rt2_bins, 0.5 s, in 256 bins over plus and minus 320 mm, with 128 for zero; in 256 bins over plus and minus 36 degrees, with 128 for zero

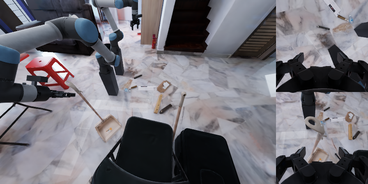R 28 -835 737, 19 57 -80, 98 -14 14, 85. L 327 259 762, -1 1 -100, -64 -77 0, 85. Camera 476 -1114 1162, -5 61 -79, 100 8 0

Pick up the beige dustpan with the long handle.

0 124 132 107 151 146 103 0 128 128 128 128 128 128 0
